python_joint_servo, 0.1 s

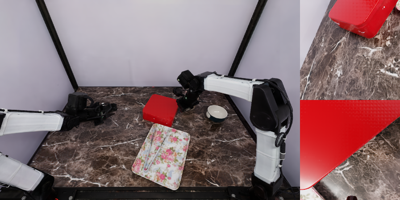R joints 34 114 95 -53 0 3, 388 -167 104, 25 15 -96, 47 -88 -1, 0. L joints -19 82 36 15 23 55, 347 206 127, 61 -63 -48, -76 -29 -58, 18. Camera -171 11 658, 76 0 -65, 0 -100 0
right.servo_j([0.598, 1.996, 1.661, -0.934, 0.008, 0.053])
right.gripper.move(0.000)
left.servo_j([-0.338, 1.424, 0.626, 0.260, 0.400, 0.956])
left.gripper.move(0.018)

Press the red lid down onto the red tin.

right.servo_j([0.496, 1.690, 1.452, -0.985, 0.029, 0.082])
left.servo_j([-0.278, 1.254, 0.769, -0.374, 0.213, 0.536])
